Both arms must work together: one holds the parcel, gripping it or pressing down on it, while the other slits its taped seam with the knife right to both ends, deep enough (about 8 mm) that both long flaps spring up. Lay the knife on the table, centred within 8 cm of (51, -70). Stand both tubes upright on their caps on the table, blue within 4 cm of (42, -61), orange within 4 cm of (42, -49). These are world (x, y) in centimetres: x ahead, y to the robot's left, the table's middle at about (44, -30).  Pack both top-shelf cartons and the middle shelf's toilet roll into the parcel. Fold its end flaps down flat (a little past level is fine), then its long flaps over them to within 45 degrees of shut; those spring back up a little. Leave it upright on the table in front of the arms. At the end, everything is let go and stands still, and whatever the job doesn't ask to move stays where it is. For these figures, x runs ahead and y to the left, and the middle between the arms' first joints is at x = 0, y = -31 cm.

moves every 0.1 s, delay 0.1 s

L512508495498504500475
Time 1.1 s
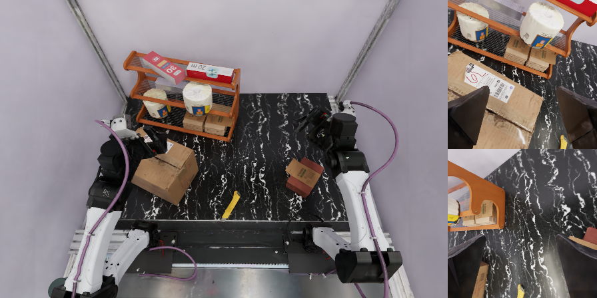C559 R566672377490544589581556482089 L435659360510520597594467497089

L524517490496507501475
L533524485494510501482
L535527482493510501500
L530527483493509501500
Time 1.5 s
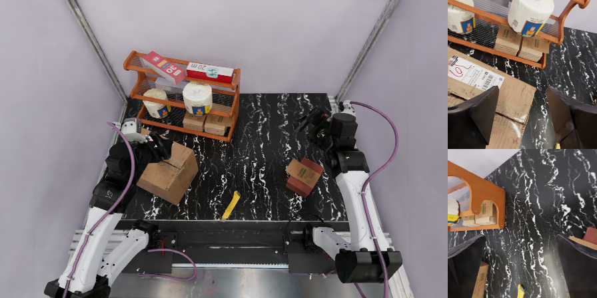C559 R566672377490544589581556482089 L444664357520525595594468489065

L528527484494508502500
L528528484494507502500
L529528484495507503500
L528527484495507503500
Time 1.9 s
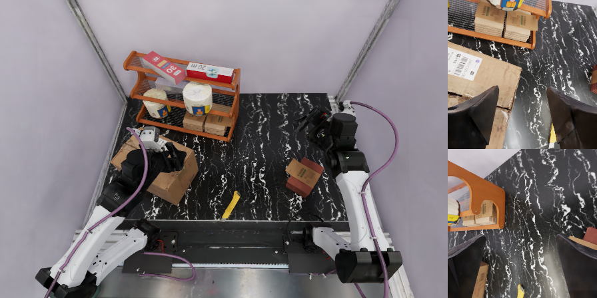C559 R566672377490544589581556482089 L455673352531532589593469479065

L526527485496506503500
L526528486496506503500
L527529487497506504500
L529528488498506504500
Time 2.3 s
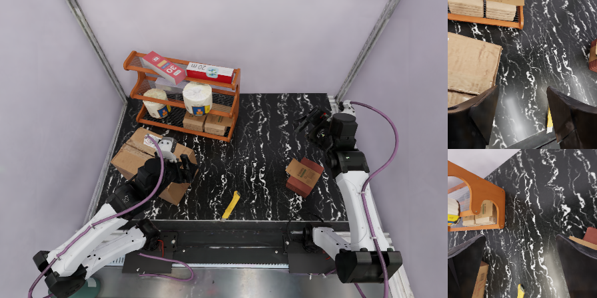C559 R566672377490544589581556482089 L464683346539540583591473470065

L530525489499505503500
L530523489500505502500
L529522490501504502500
L529523490501503502500
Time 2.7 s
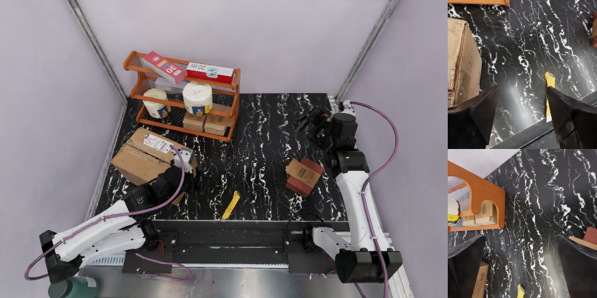C559 R566672377490544589581556482089 L473694340545547576590478461065

L530522490502503502500
L530523490502502502500
L530523490503501502500
L529523490503501501500
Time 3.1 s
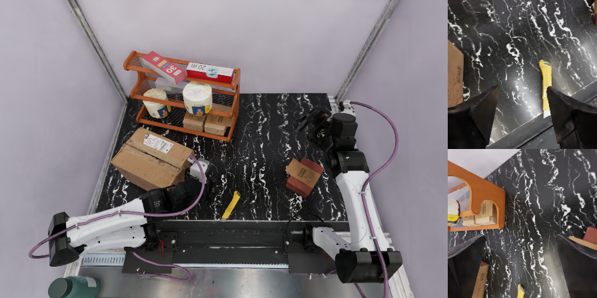C559 R566672377490544589581556482089 L483705335546552572588485454065

L529523490504500501500
L529522491505500500500
L528519492505499500500
L521512496504498498500
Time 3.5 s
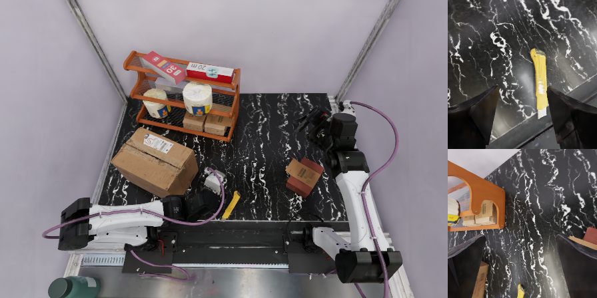C559 R566672377490544589581556482089 L491716330546556569586493449065

L518508498504497498500
L516505499505497497500
L515507497505498498500
L514506497504498498500
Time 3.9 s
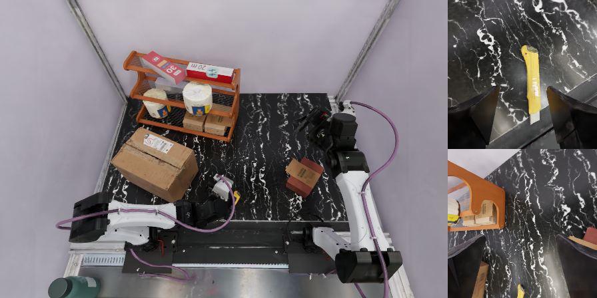C559 R566672377490544589581556482089 L496722327545556570585497448065

L511503499504497498500
L509502500503497498500
L508501500503497498500
L509499500503498497500
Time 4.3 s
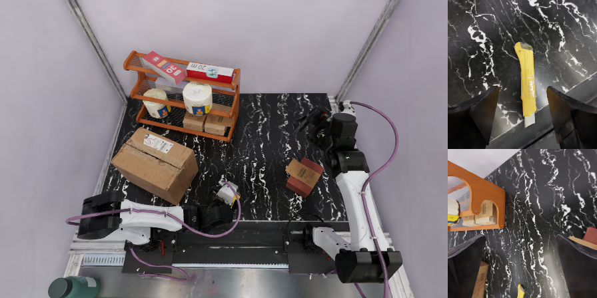C559 R566672377490544589581556482089 L498725326544556570585499447065

L509499500503498497500
L509499500503498498500
L507497501503498498500
L506494502503497497500
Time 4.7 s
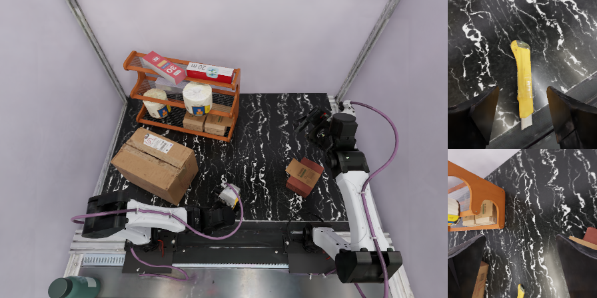C559 R566672377490544589581556482089 L500728325544556570585501447065

L506491503503497496500
L506490503503497496500
L506491502502498496500
L506491502502498496500
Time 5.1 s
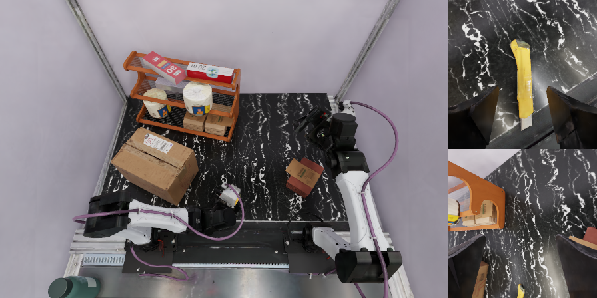C559 R566672377490544589581556482089 L500728325543555571585501447065

L505492502502498497500
L505493502501498497500
L504494502
L504495501
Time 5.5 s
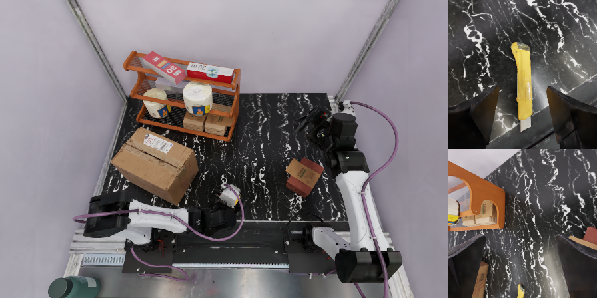C559 R566672377490544589581556482089 L500727325543554573586501449065

L504496501
L502498500
hold
hold
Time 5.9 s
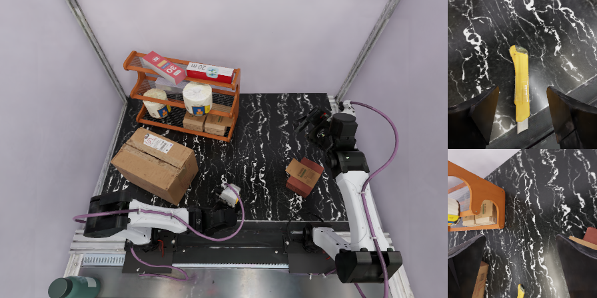C559 R566672377490544589581556482089 L501726326544553573586499449065

hold
L504509506
L509519511
L512527516
L512530518
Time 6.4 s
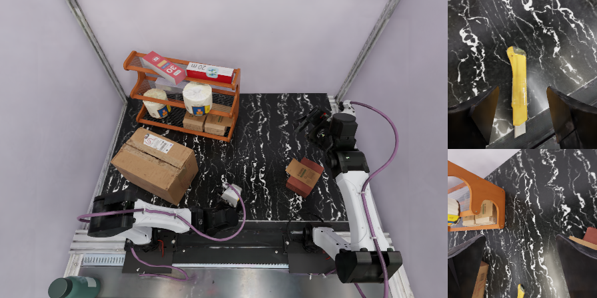C559 R566672377490544589581556482089 L503729327543553573587499450065

L510526514
L507523508
L503521502500503500500
L498522500500503501500
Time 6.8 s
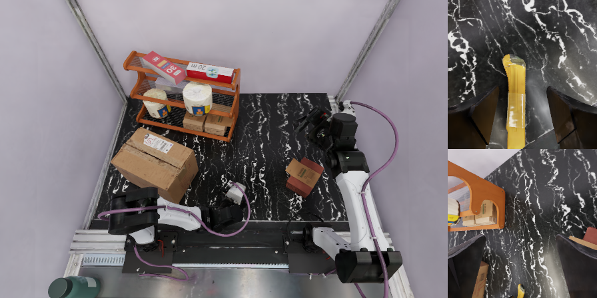C559 R566672377490544589581556482089 L507736331542552574587498451065

L493520499499503502500
L490517499499503503500
L490513498499503504460
L490512498499503504460
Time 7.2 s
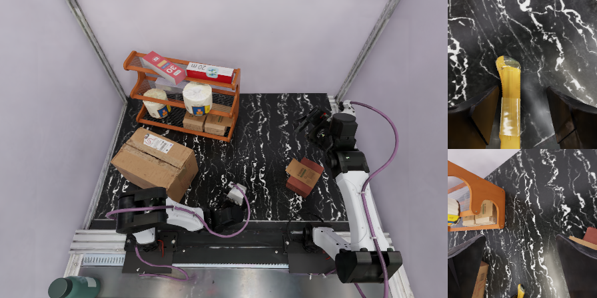C559 R566672377490544589581556482089 L509738331544550575587497451059

L488513498499502505460
L488514498498502505473
L488514498498502506475
L488514498498502506476
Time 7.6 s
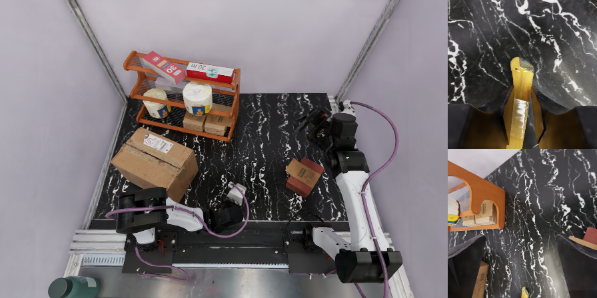C559 R566672377490544589581556482089 L509738332545549575587495450024

L488513498498502506476
L488513498498501507477
L488513498498501507490
L488513498498500507490
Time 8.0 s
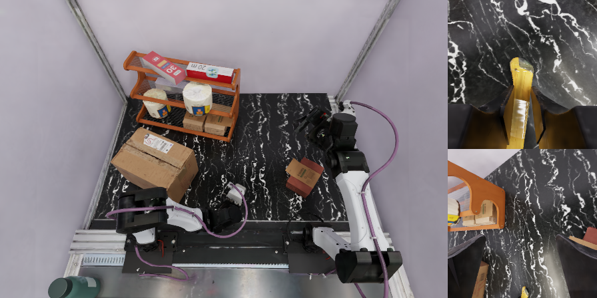C559 R566672377490544589581556482089 L509737332546548575586495450024

L488513498498500507490
L488513498497500507490
L488513498497500507490
L488513498498500507490
L488497498498500507490
L488481498498500507490
L485464500497502508490
L487448502497503507490
L485433511496507507490
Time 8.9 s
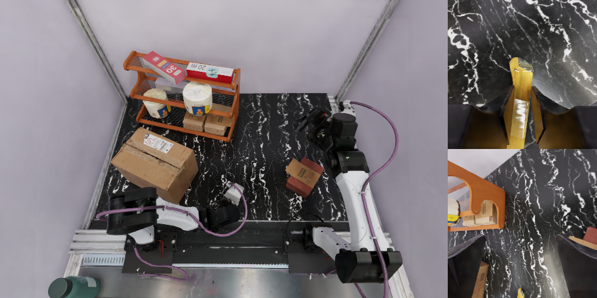C559 R566672377490544589581556482089 L503736331543555572586501448024

L480424516495512508490
L467426518493516512490
L460431516492520515490
L456437512491523515490
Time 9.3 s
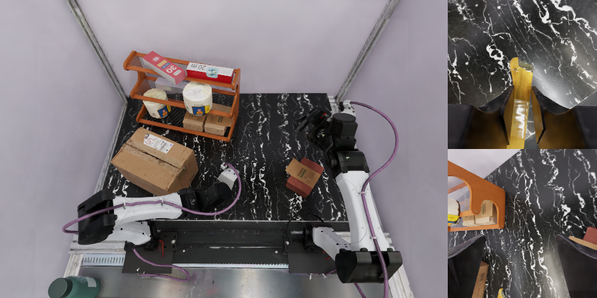C559 R566672377490544589581556482089 L495716338543562566582504443024

L455440510490525514490
L451443509490526510490
L450443508491526506490
L456450505494524501490
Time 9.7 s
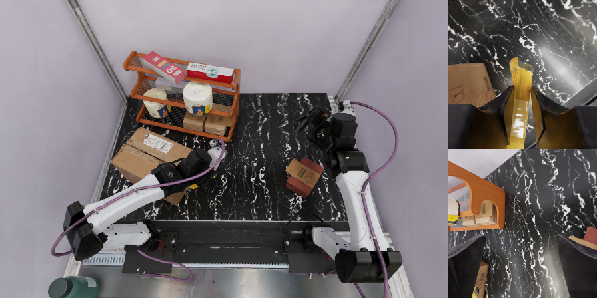C559 R566672377490544589581556482089 L479701346542574552573507432024

L463456502496522497490
L471461500498521495490
L483465498500518494490
L483467503503515492490
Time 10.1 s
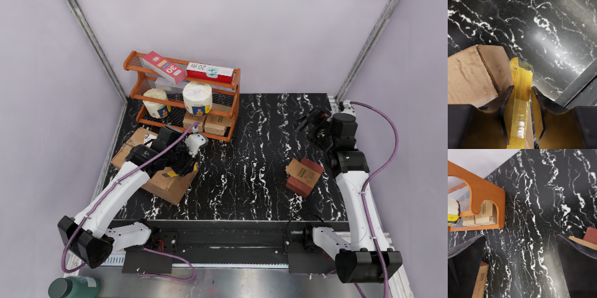C559 R566672377490544589581556482089 L463693349546579540564501423023

L481470506504513490490
L473469512505511488490
L480469512507509489490
L479473512510509490490
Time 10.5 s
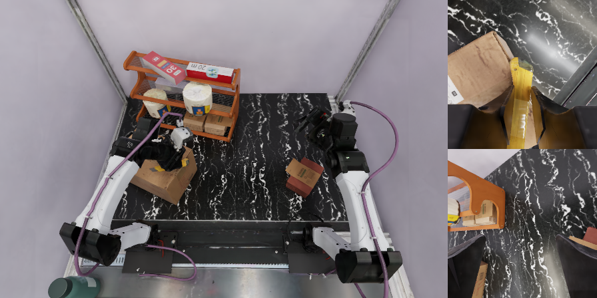C559 R566672377490544589581556482089 L453689352554577535560495420023

L478478512511508489490
L473477515513507486490
L479477515512506488490
L482480515515507488490
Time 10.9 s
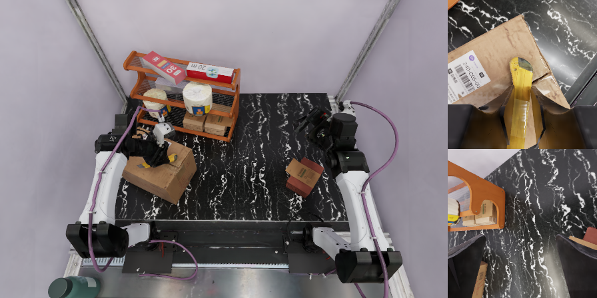C559 R566672377490544589581556482089 L439688356559570539561492421023

L484481515517507488490
L481482517518506488490
L484486514515505489490
L497495510512506492490
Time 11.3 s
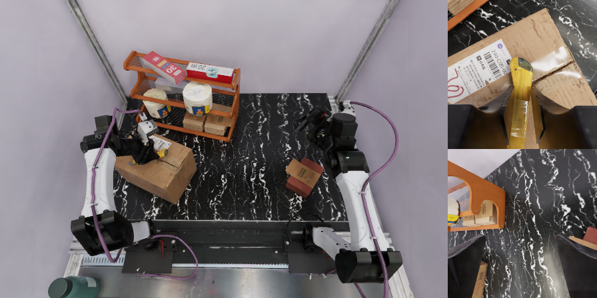C559 R566672377490544589581556482089 L432687360564562545560495420023

L506500505509506494490
L509503502508505495490
L507500504508504496490
L504499504507503498490
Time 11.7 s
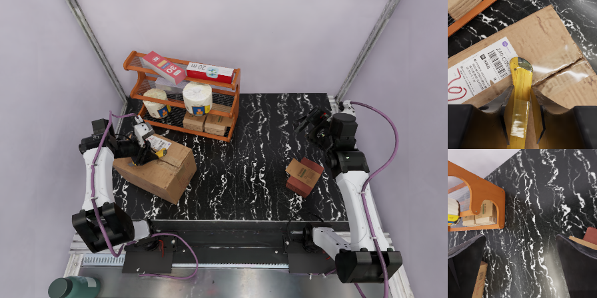C559 R566672377490544589581556482089 L431690361569557545557495418023

L503500503505502499490
L502502502504501499490
L501504502503501500490
L501507501
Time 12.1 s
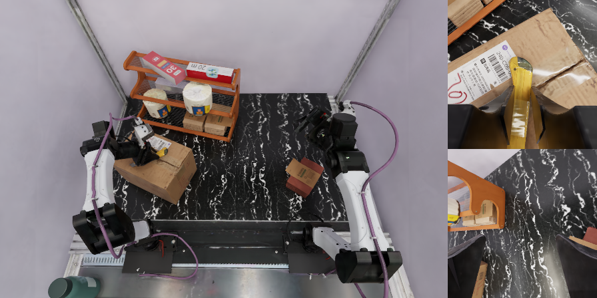C559 R566672377490544589581556482089 L432691361570554546556498417023

L501509501
L501509501
L501508501
L501508501
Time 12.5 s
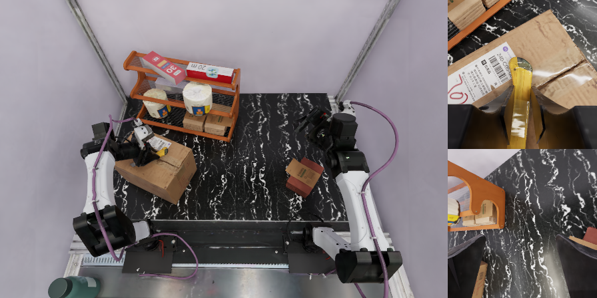C559 R566672377490544589581556482089 L432691362571552548556500417023

L500509500
L500509500
L500509500
L500509500
L500508500
R488502499499493497500 L500509500498500501526
R475505498498485494500 L500509500498500501526
R465507498497479490500 L500508500498500501524
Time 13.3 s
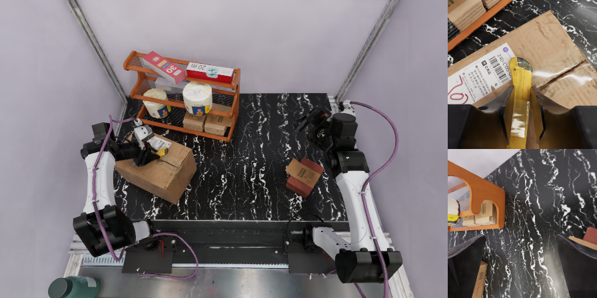C559 R565672377489544589582555483089 L432692361571552547556499417035

R456508497497474489500 L500502502
R455505496498472488500 L495489499
R456503495499472488500 L491475497
R457503495500472488500 L479467493498498504500
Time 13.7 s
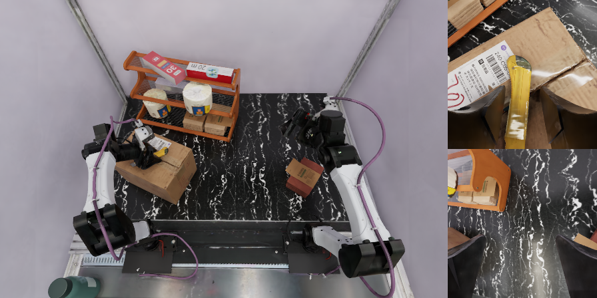C559 R554675376474549583588547500089 L432692361571553547556498417047

R456504494500471488500 L470460491497497506500
R469503495501479491500 L477467490499498505500
R472502495501481492500 L475480486496498507540
R473501495501482493500 L472491484493498509540
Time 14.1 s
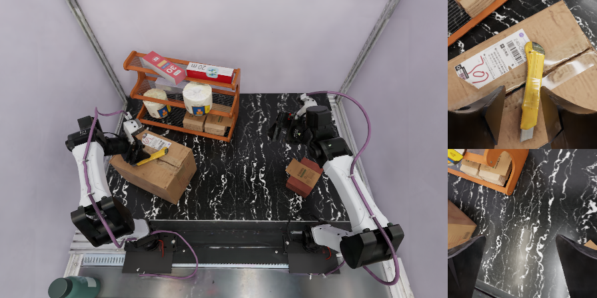C559 R543678376460553575590538520089 L423685361566558548559499419053

R470500495501481493500 L464492487493496511530
R468501495501479494500 L458493488494496513500
R468503494501479493500 L458494485494497514500
R469502494502479494500 L458494485494497515500
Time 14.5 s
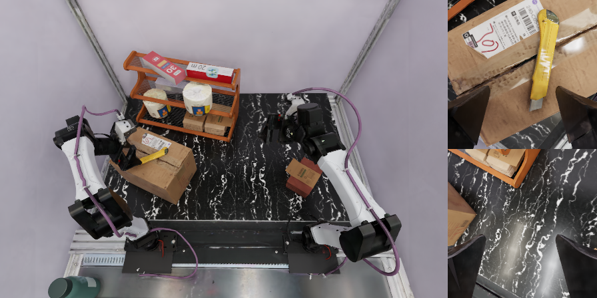C559 R536679375452556568588533534089 L411687359557568545563499422088

R466501494502479494500 L457495485494498516500
R466502493502478494500 L457498484494499517500
R467501494503479494500 L459498485495500516500
R467502493503478494500 L459502484494501516500
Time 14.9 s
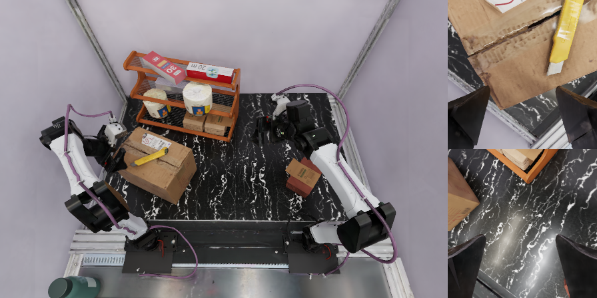C559 R526681375443558558581527552089 L396690354544581540566502425088

R467502493503479495500 L458503485492502515500
R467501493503479495500 L459504485491502515500
R462503492503476495500 L471499490494502511500
R457504491503473494500 L484494493498501507500
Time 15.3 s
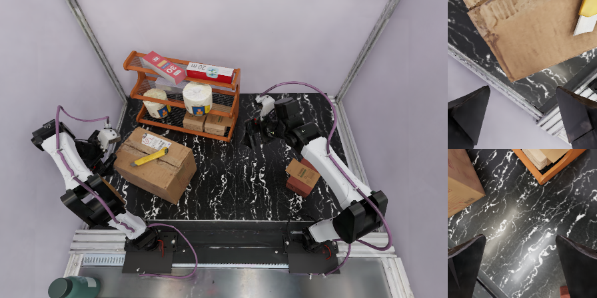C559 R518682374437560550573522565089 L386694351535588532565502424088

R453505490504471494500 L494487497501501505500
R451506489504469494500 L498485499503500503500
R451507488504469495500 L499485500503500502500
R451506488505469495500 L499485500503500502500
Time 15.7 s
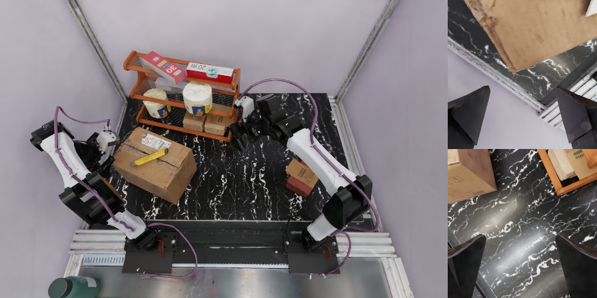C559 R504684374430563535556516582089 L383696350532590528563502423088

R451507487505469496500 L500487500503500501500
R451508485505469496500 L502491499
R465505486503476498500 L503495498
R466505486503476498500 L503496499
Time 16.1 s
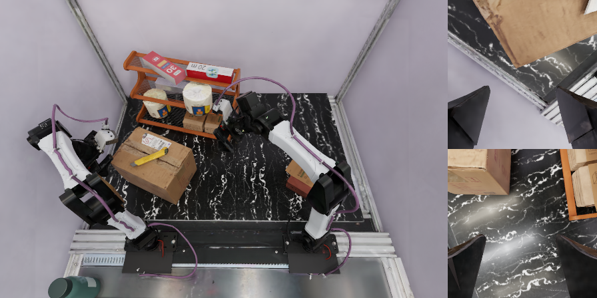C559 R490687373426564520533509594089 L382693350531590530563504423088

R464506486503476499500 L502497500
R468502488502479500500 L501497501
R465507484501478499500 L501498502
R468508483500479499500 L501499502
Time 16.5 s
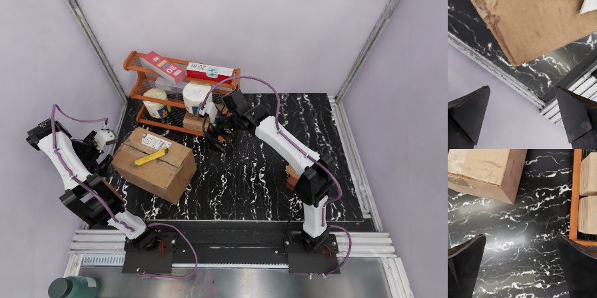C559 R480688373424564509515504599089 L383692349531590530563504423088

R467505485501479500500 L501500502
R476505484500483500500 L501500502
R481506483499485499500 L500500502
R485504483499487499500
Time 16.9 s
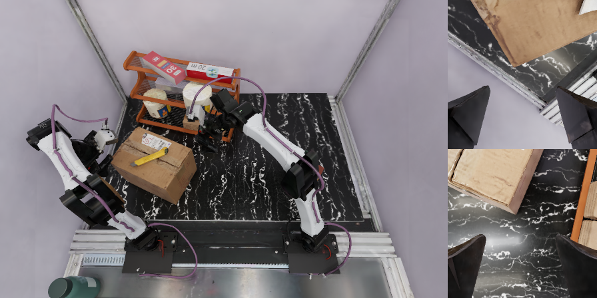C559 R471690373424565499500501600089 L383692349531590530563504423088

R483501485499487500500
R483503484498488500500
R486505483498489500500
R488506483497490500500
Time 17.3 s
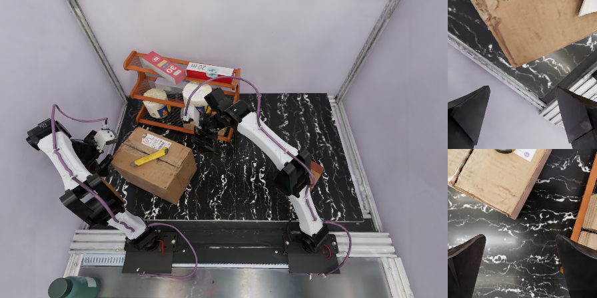C559 R467690373424564495492498600089 L383692349531590531563504423088

R489504484497490500500
R487502486498490500500
R488503486498490500500
R492505483496492499500
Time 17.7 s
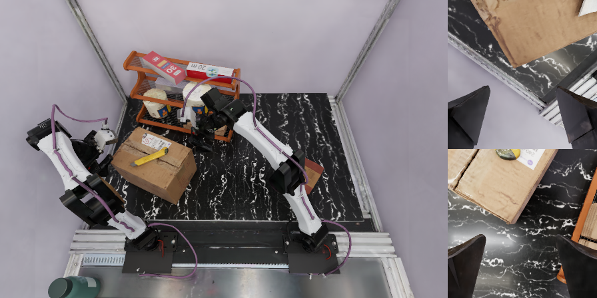C559 R464690373424564492487497599089 L383692349531590531563504423088

R496505482496493499500
R497503484496495499500
R497501485496495500500
R497501485496495500500
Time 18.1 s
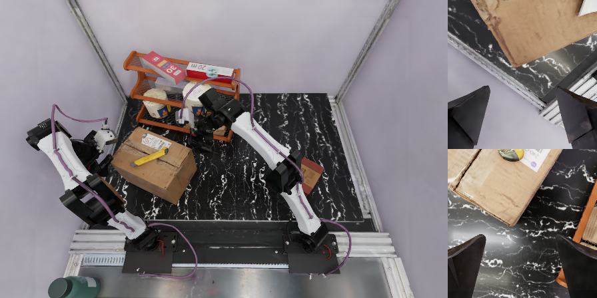C559 R463691372424565490485497599089 L383692349531590531563504423088

R497500486497495500500
R496500488497496500500
R497501492498498500500
R499502496
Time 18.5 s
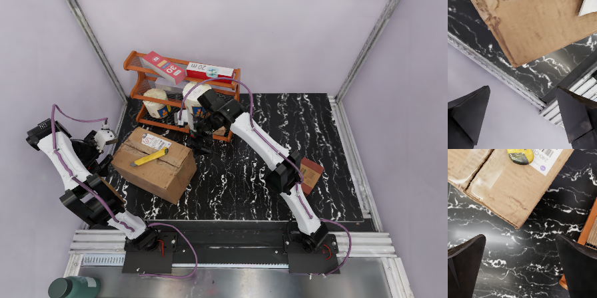C559 R462691369425564486481499598089 L383692349531590531563504423088

R501503499
R502503500
hold
R500495502
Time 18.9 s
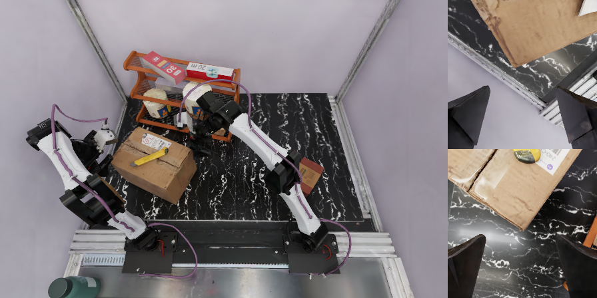C559 R462693368426565484480502598089 L383692349531590531563504423088

R500492503
R500491503
R500492502
R501493501
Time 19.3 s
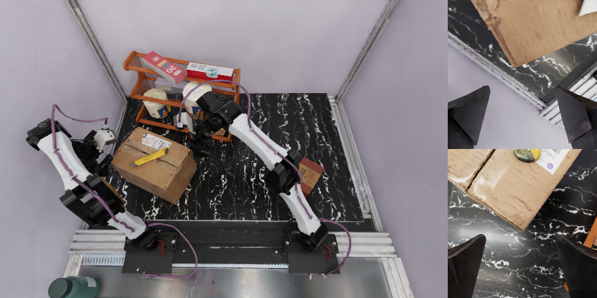C559 R462694368426565484480502598089 L383692349531590531563504423088

R501493501
R502494501
R501496501
R501498501
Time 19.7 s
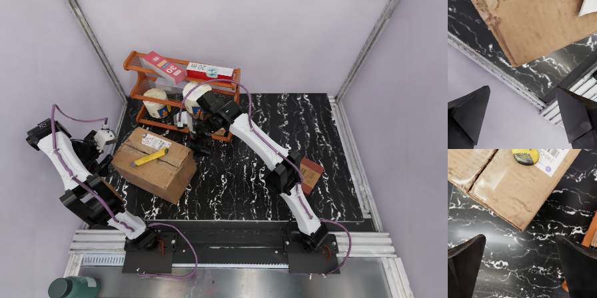C559 R462692368425564485480500598089 L383692349531590531563504423088

R501499501
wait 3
R497510499 L505511501499501500500
R492520497500499500500 L509522503498502499500
R489530495 L513532503497504498500
R484536495501498500500 L517538503496505497500
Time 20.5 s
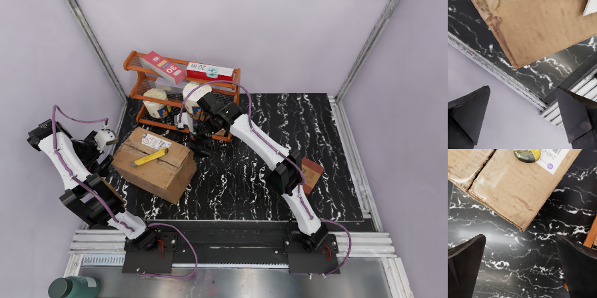C559 R462695368425565484481502598089 L383696350532590529563503422088

R479534493 L520533505497505498500
R476527493502498501500 L521528506498504499500
R473516493502498502500 L524518506
R472512493 L526510506
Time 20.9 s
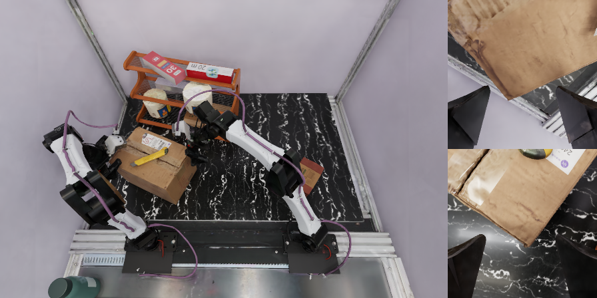C559 R458702365425564483479501598089 L387704352535590526559500419088

R478514493 L528503504500499499500
R483517493 L530502502500499499500
R499523493499502497500 L533504497499500497500
R512524493498503497500 L537505495499502496500
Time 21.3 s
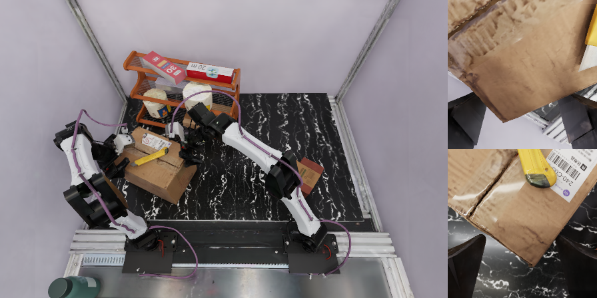C559 R453700363423562484478498598089 L393705354535590527557502418088

R526522489498503497500 L545506494500504493500
R533508488 L553507492500505491500
R536500489501502502500 L559506491500506490500
R537499490502502503500 L561505491500506489500
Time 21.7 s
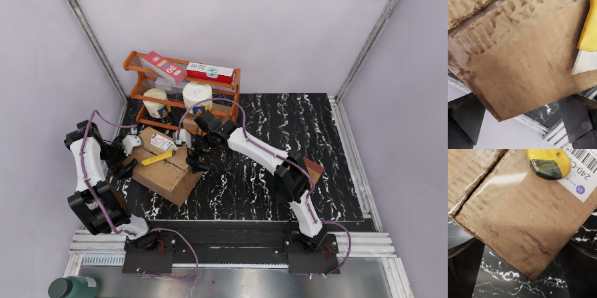C559 R462706359426566485482502598089 L402705355536589528553505415089

R537501490502502503500 L561505491500506488500
R537504490501502503500 L560505490500506488500
R538505490501501503500 L560506489499506488500
R536506491501501502500 L558505489499506488500
